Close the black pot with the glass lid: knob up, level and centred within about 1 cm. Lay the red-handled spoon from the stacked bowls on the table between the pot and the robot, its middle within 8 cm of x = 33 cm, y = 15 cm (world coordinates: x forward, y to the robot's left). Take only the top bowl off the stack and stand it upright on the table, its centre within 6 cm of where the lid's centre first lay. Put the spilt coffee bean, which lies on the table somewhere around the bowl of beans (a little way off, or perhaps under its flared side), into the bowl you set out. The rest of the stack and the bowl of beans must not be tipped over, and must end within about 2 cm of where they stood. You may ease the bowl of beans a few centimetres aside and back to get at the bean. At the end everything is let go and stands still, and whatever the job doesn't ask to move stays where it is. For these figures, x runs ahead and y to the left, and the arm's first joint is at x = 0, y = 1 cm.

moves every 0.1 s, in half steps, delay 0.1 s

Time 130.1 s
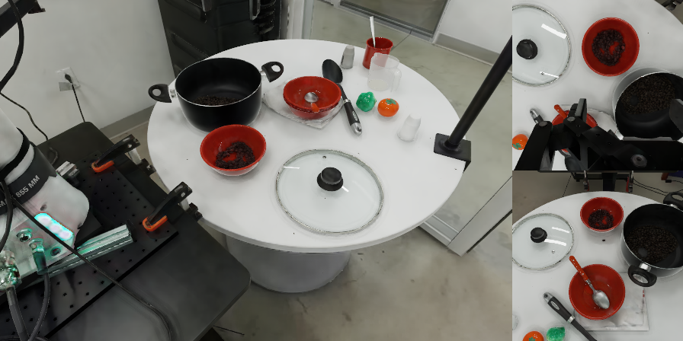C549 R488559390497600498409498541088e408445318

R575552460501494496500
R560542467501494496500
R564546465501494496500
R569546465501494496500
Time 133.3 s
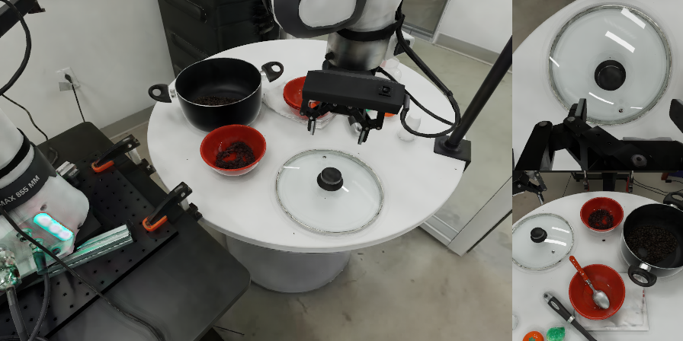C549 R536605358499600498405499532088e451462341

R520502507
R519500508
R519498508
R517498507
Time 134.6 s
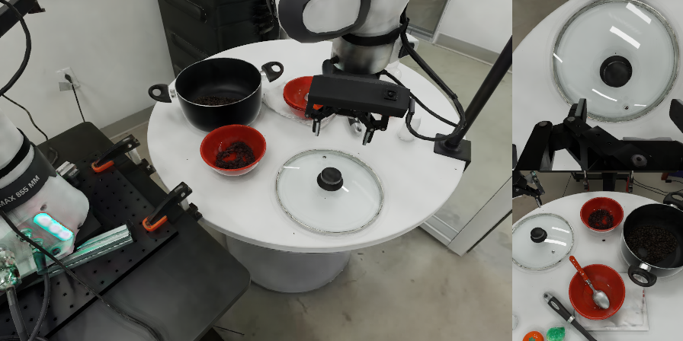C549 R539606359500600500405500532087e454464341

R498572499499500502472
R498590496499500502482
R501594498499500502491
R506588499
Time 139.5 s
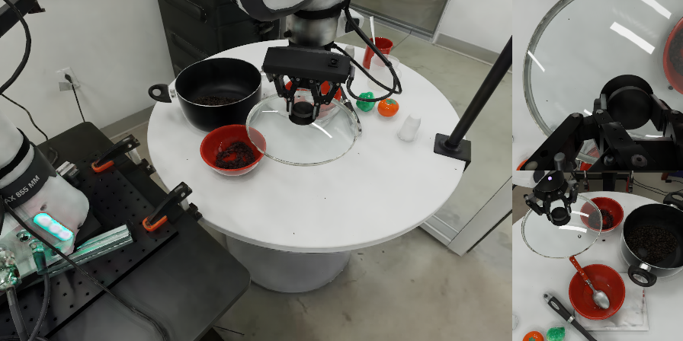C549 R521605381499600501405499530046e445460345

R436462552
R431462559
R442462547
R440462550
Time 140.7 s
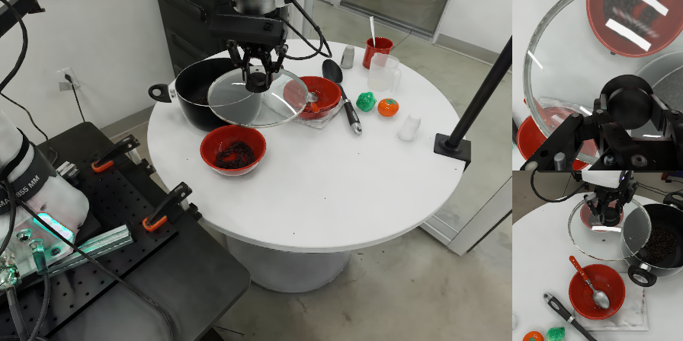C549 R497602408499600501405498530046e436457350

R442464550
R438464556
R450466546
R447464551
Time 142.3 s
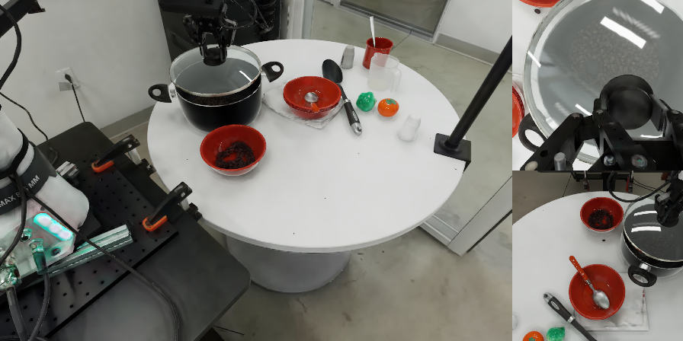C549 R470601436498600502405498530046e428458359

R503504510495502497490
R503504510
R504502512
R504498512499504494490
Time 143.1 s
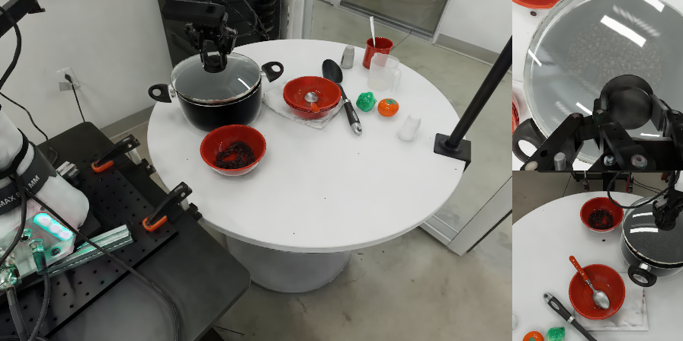C549 R469606436497600500405498530046e430461361

R504482512499502494490
R503484510
R503488502
R503492495
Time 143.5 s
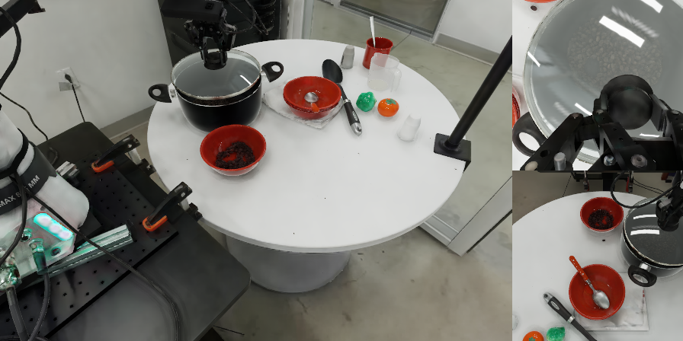C549 R470605438499600500405499531046e429461362

R504494491
R503494490
R500494493
R498494496
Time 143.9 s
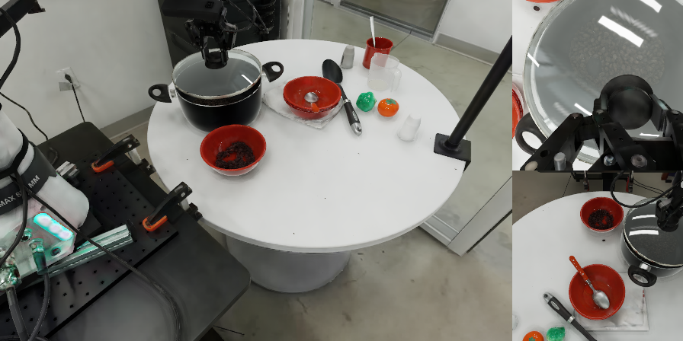C549 R470605438500600500405500531046e429461362

R497496498
R496498499
hold
hold
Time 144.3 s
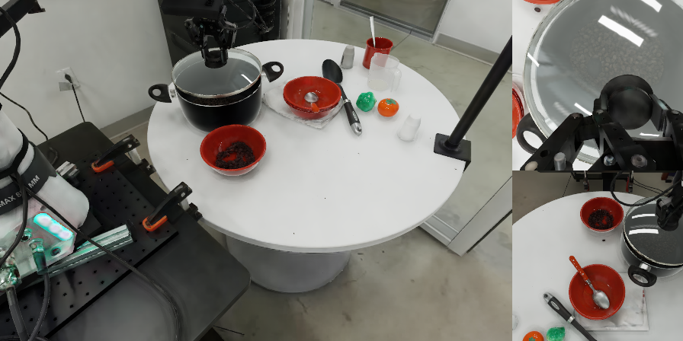C549 R470604437500600499405500531046e429460361

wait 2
R501512498
R501522498
R503528500
R503532500
R506536502
R507534505
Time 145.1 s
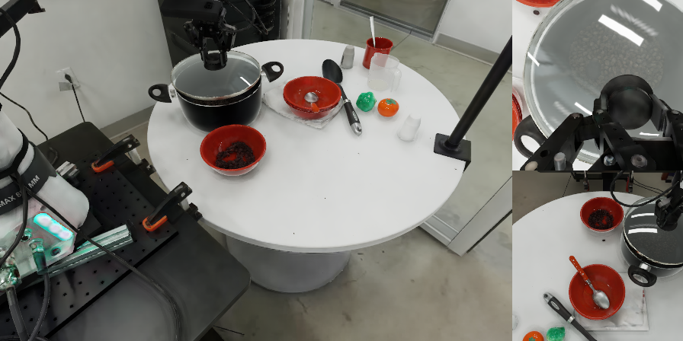C549 R470605436499600498405500531046e429461362

R509534509
R507534510
R509530511
R509524511
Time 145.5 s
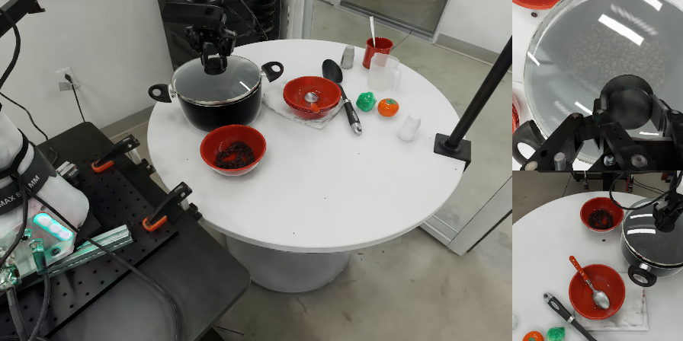C549 R469608436499600498405500531046e430462363

R508518513
R510514514
R510514514
R510514514
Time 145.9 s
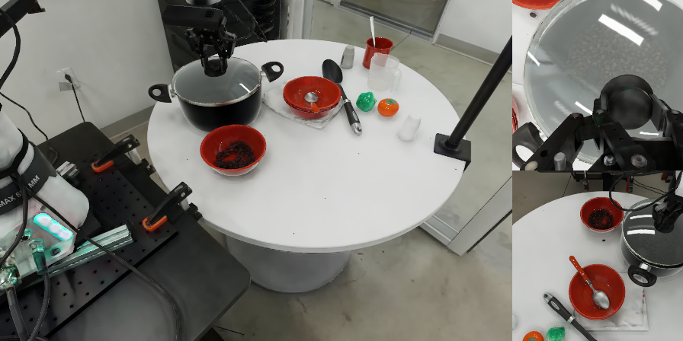C549 R469609436499600498405500531046e430462364

R507514510
R507512507
R505510506
R503506502
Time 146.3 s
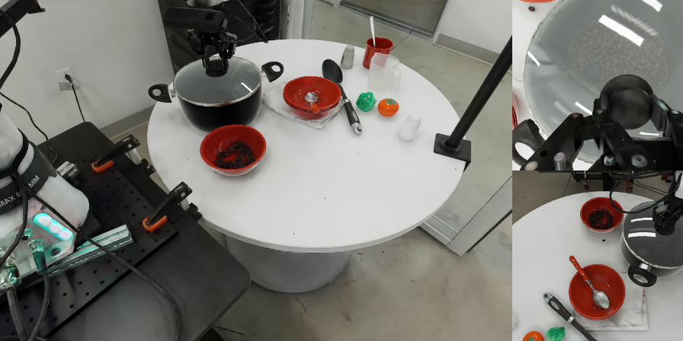C549 R470610437500600499405500531046e430463365

R503504500
hold
R500504497
R500504497
R500504497500500500517
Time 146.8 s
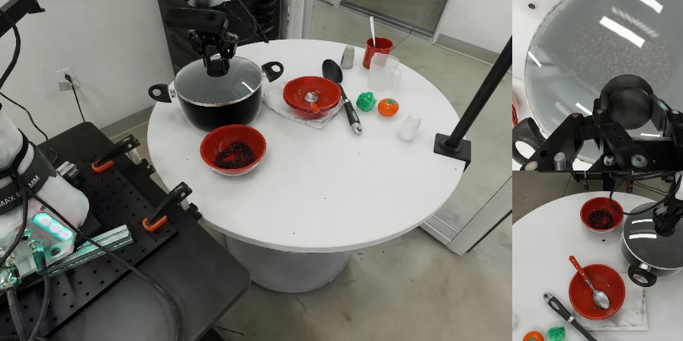C549 R471610438500600500405500531046e431464365

R500504497500500500517
R500502497500500500517
R500502497500500500512
R496502499
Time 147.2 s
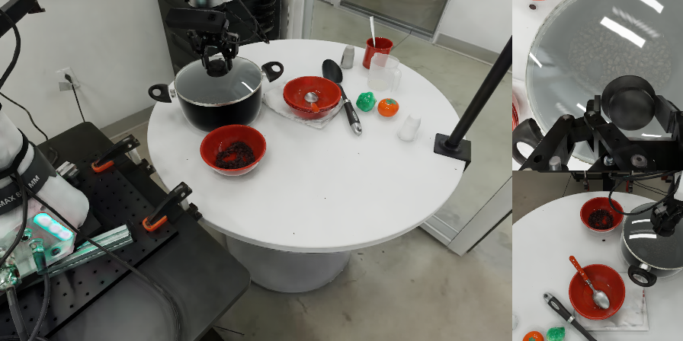C549 R471611437500600500405500532061e431464365

R494502501
R494500501
R494500501
R494498501
R496498499
hold
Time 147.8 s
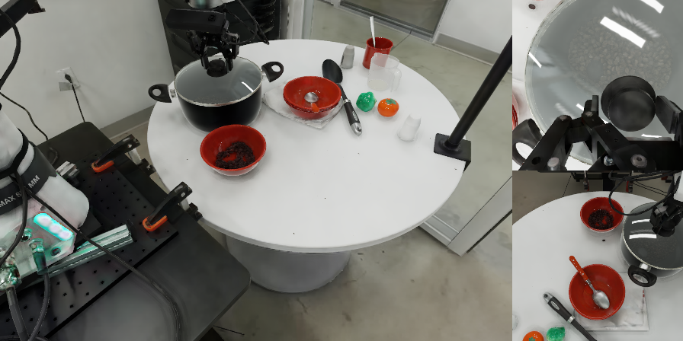C549 R471611437500600500405500531063e431464365

hold
R500464497
R501430498
R529402494499500502465
R552384485496500502465
R578414480487494505468
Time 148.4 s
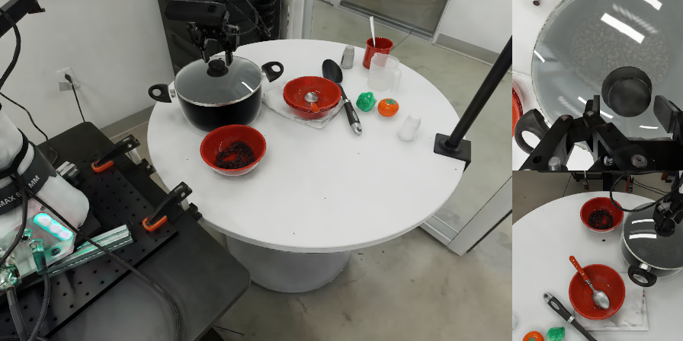C549 R472604439501600501405500531056e430462363

R592454474478490507477
R591490476475490507486
R590520483475490507500
R591536489477490505500
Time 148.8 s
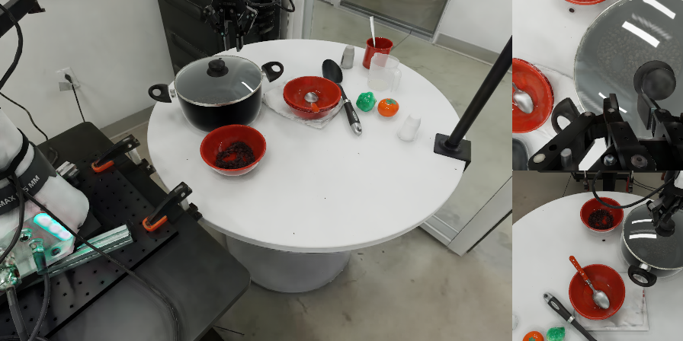C549 R484595435499600493404501527028e432460360

R595544494478490507500
R599544495478490507500
R602542494478490507500
R602538494479490505500
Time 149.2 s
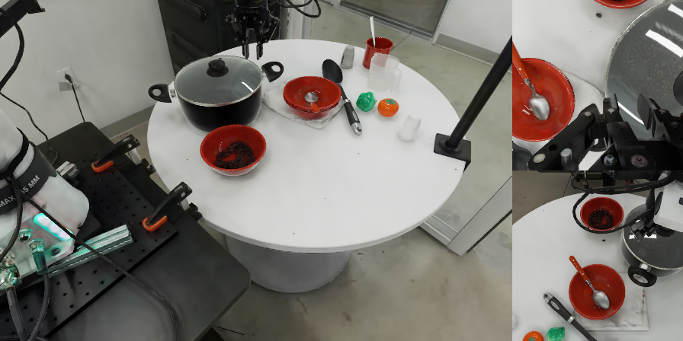C549 R497601433498599484403501522028e439468365

R601536496479490505500
R601536496479490505500
R600536497478490507500
R603536497478492507500
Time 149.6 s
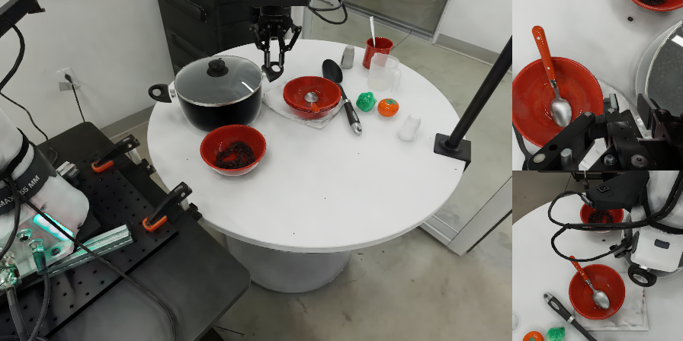C549 R511606431497597475402502517028e446478371

R604536498479492505500
R604536498479490505500
R575528502485492504500
R563530501487494505500
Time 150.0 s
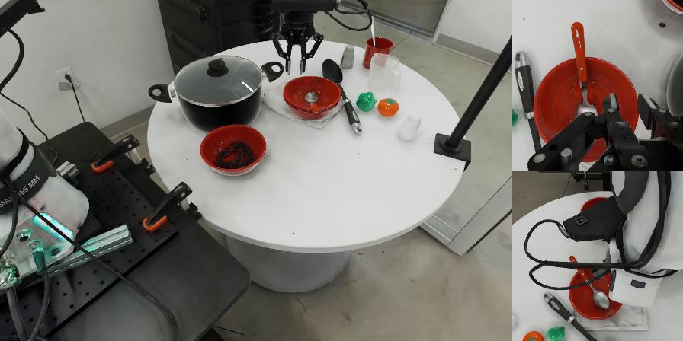C549 R524611430497594467401501513028e453490375

R553532498488494504500
R549530493488496504500
R545528492489496502500
R539522493490496503500
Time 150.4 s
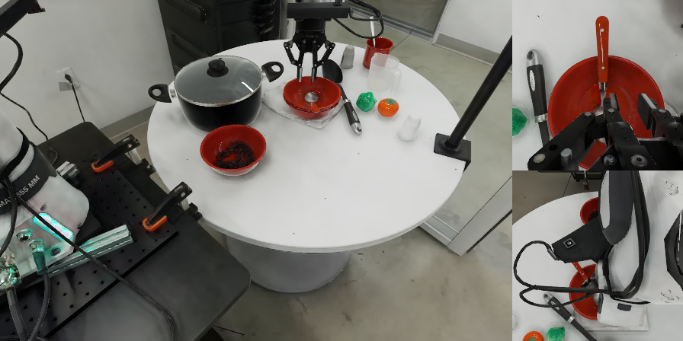C549 R531616429496593462401500511028e457500377

R529518494492496501500
R519514494494498501500
R512512494
R507510493
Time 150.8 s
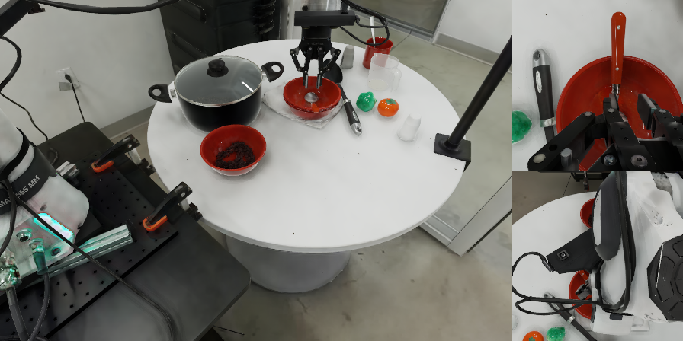C549 R535620428497592460400500509028e459506378

R506510492
R507510490
R507508493
R508504496
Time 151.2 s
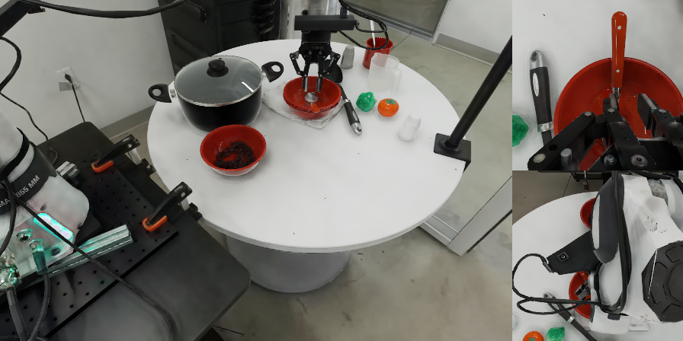C549 R535622427496591459400500510028e460508378

R508500499
R509498501
R509496501
R507498500
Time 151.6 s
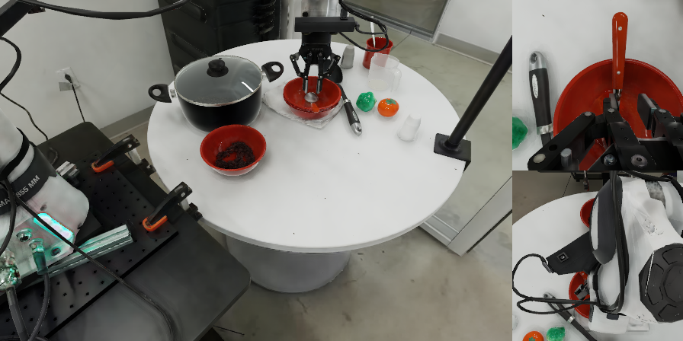C549 R535623426496591459400500510028e460508378

R504498501
hold
hold
R496498499
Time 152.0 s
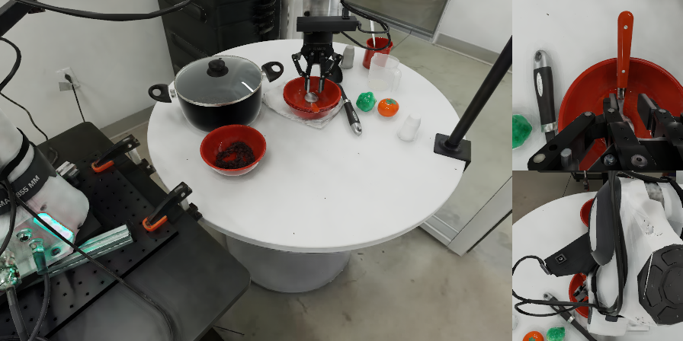C549 R536623426497591459400501509028e460509378

R495498497
R496498499
R496498499
hold
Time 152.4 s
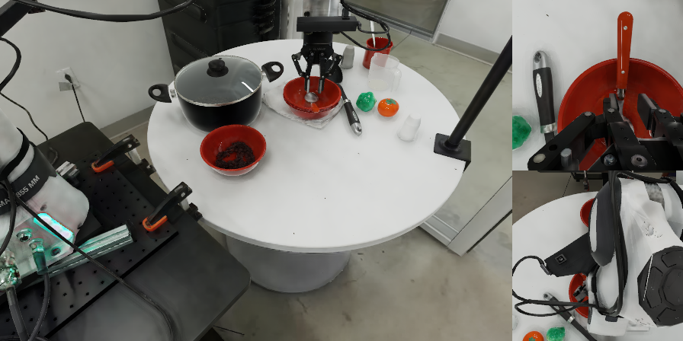C549 R536623426496591459400500509028e460509378

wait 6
R500514490
R499524484499498502500
R498534479
R497530483
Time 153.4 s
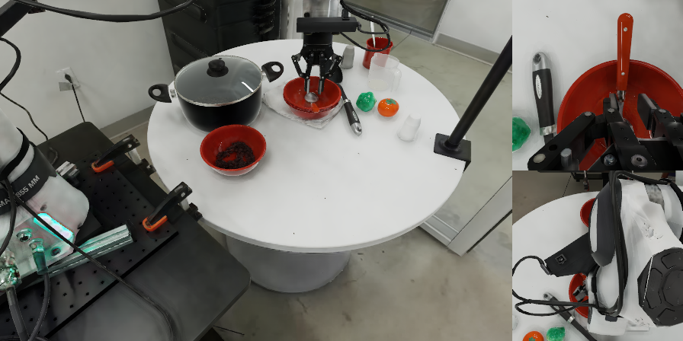C549 R536624425496591458400500509028e460510378

R499530484
R503526490
R503526490506496499500
R504522491506496499500
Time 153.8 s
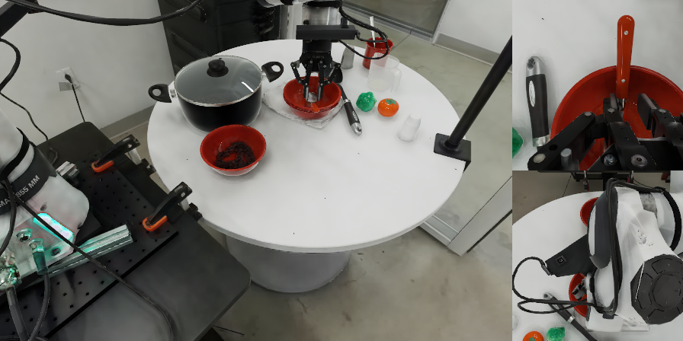C549 R535627423496590456400499509028e460511379

R503524490
R503522490
R501524491
R503520492
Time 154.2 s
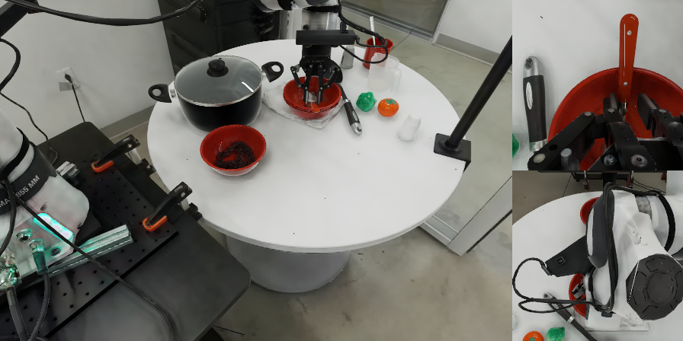C549 R535629422496590457400499508028e460511379

R503516495
R504512498504498498471
R504508498504498498471
R504508498504498498474
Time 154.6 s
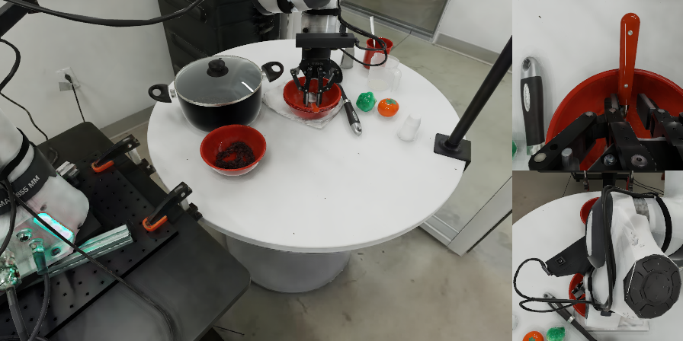C549 R535631421496590457400499508021e461511378

R504508498504498498483
R502508497504498498486
R502508497503500500487
R502506497503500500487
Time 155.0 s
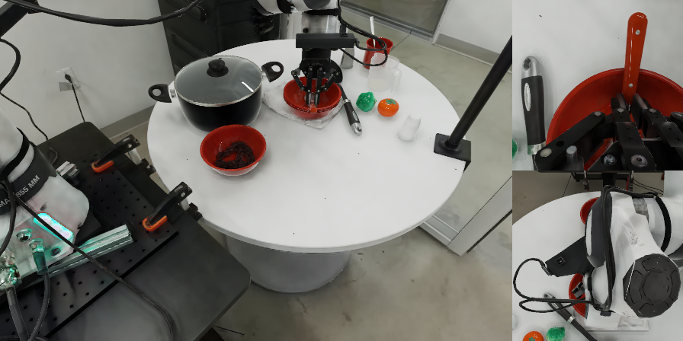C549 R535631422496590457400500507013e461511378

R501506498
R501506498
R501506498
R501506498
R501506498
R501506498
R500506497
R500506497
R500506497
R500506497
R500506497
R500506497
R500482497
R500456497
R498408496
R493364495
R469336478
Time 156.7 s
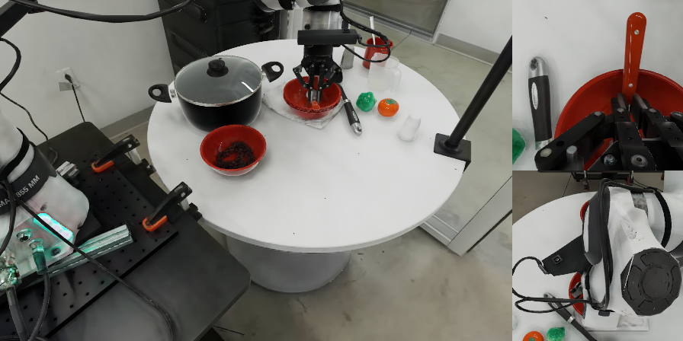C549 R537626422498591459400501507013e460508377

R446326459
R442372457
R422412444501492506490
R409448438505484506490
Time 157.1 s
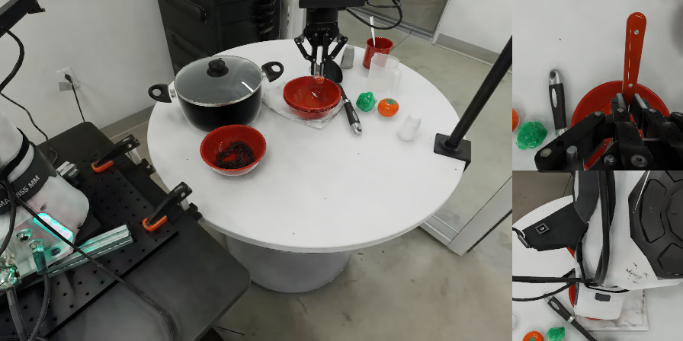C549 R535606420498592460400501508013e456492373

R401468432511480505490
R414474441511482505490
R412478440512484504490
R411482439512484504490
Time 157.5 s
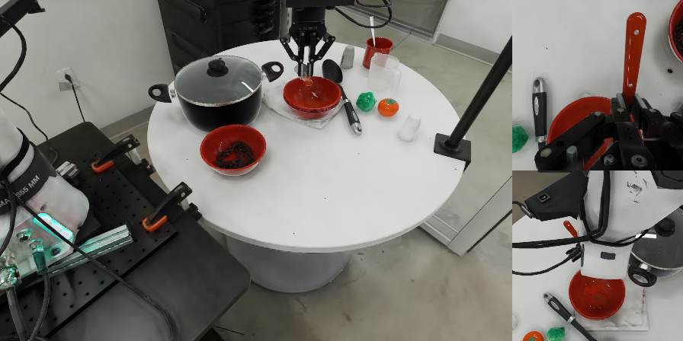C549 R526603412499593464400499500013e451478367

R406488436512484504490
R419488445510486503490
R419490445510486503490
R418490446513486502490
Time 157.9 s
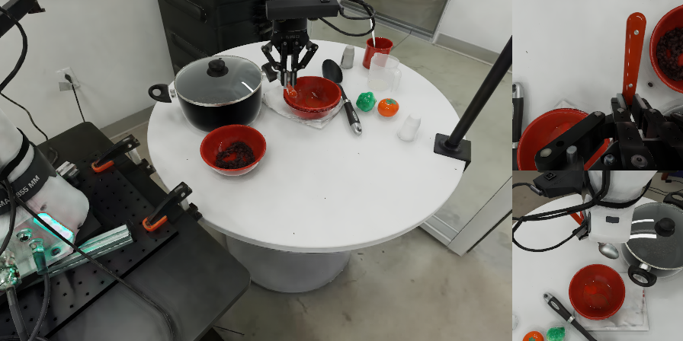C549 R515604404500595468400497493013e446468361

R413494443515484503490
R426490452512488501490
R423490453512488501490
R419490455513486502490
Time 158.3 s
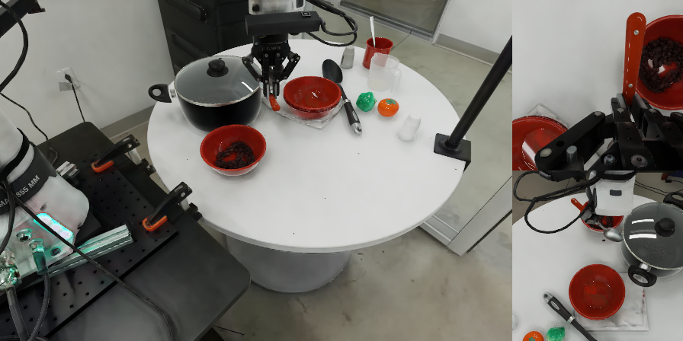C549 R505606397500596474401497486013e441462355

R412492455513484502490
R427490461512486501490
R423490463512486501490
R421492463514486500490
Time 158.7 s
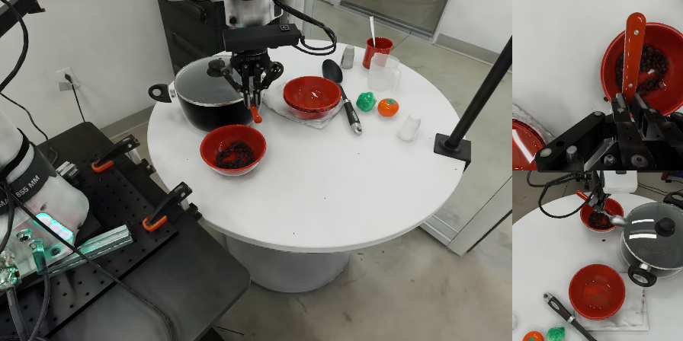C549 R494608391500598479402496479013e437457350

R412494462514484500490
R427492468512488501490
R426492469512486501490
R424492473512486501490
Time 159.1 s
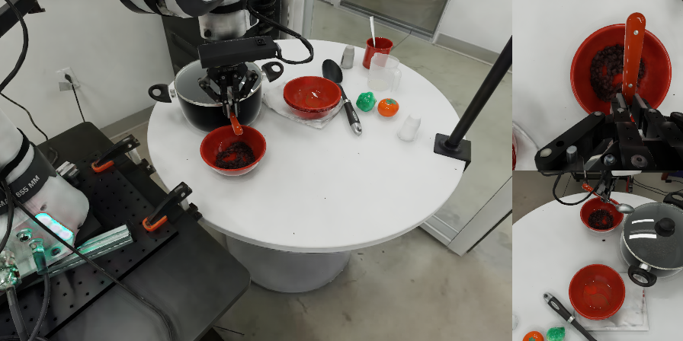C549 R482610387501599484404496473013e433454345

R415496471514484500490
R429494476512488501490
R428500481514486500490
R427508485516484502490
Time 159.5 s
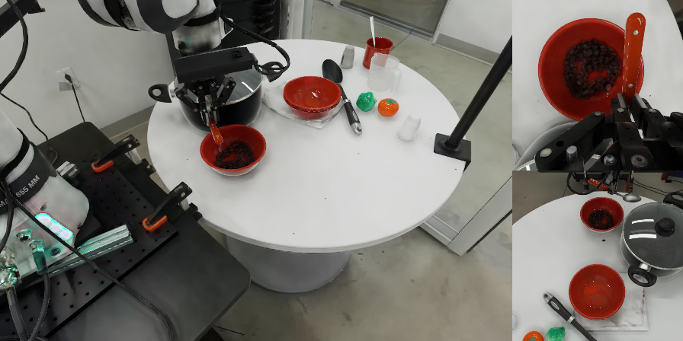C549 R470611383501599490406497465013e429452342

R420516488518482503490
R434514490513486502490
R441526500509490501490
R446540511507494500490
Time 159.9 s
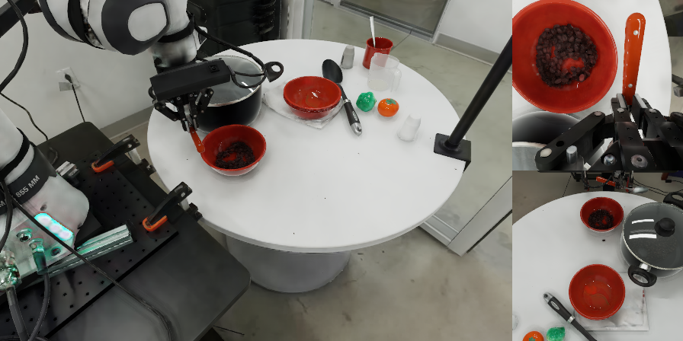C549 R459615381500600497410499457013e428451342

R442556520506496499490
R452554520
R460568525
R470576535
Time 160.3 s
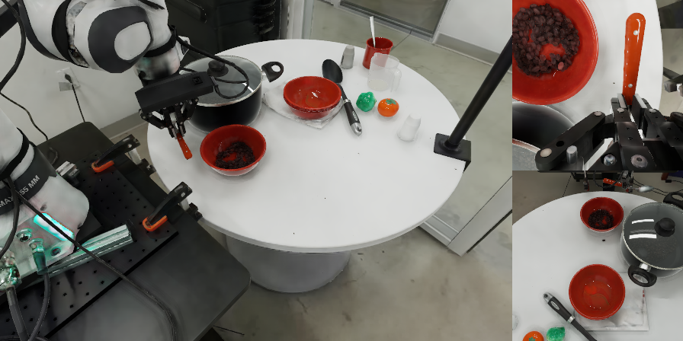C549 R450620382500600500411500454013e430455349

R480582542
R488578541
R495574541
R501566537
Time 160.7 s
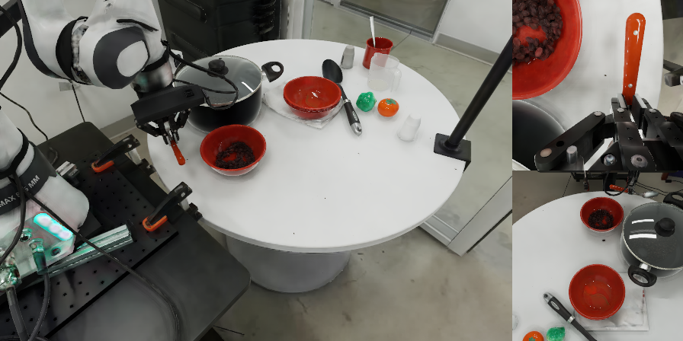C549 R444629386499600501412500453013e432462362

R504556535
R504548532
R504540530
R503532527
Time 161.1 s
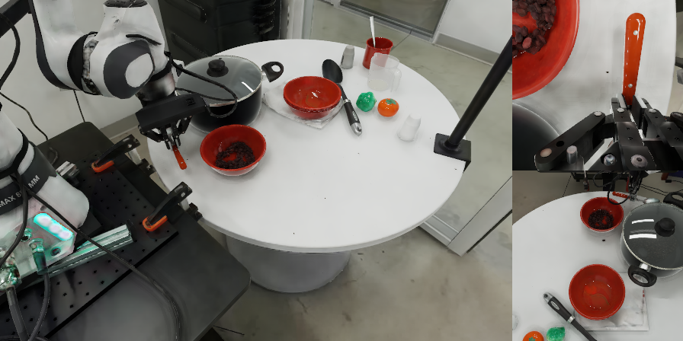C549 R444636389499600500412499453013e434468370

R504528525
R503526524
R501526526
R500528524
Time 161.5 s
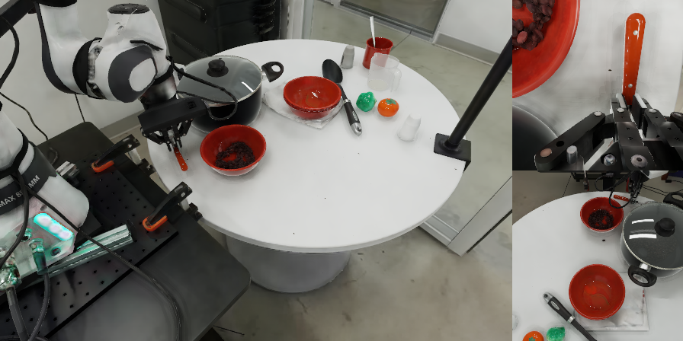C549 R443639390499600500412500453013e434472373

R501524523
R501520520
R502514518
R503510517
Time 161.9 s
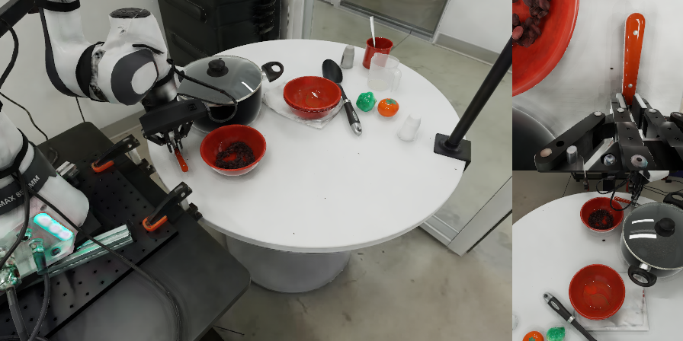C549 R443641391500600500412500453013e434474375

R503508517
R501508516
R500508514
R499506509
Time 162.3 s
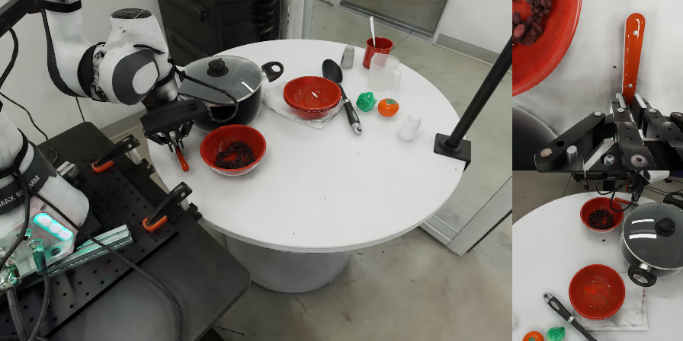C549 R444641392500600500411500454013e434474376

R498504506
hold
hold
hold
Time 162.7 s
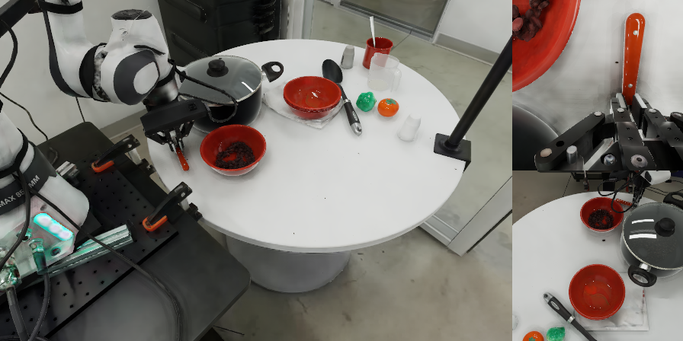C549 R443642394500600500411500455013e434475377

hold
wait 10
R501498498500500500514
R501498498500500500514
R501498498500500500514
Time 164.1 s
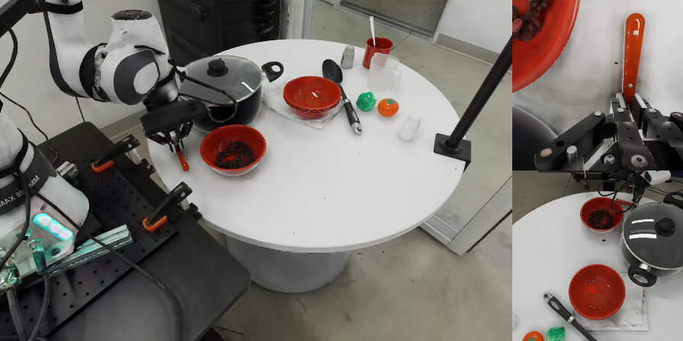C549 R443642393500600500411500455016e434475377

R501498498500500500506
hold
hold
hold
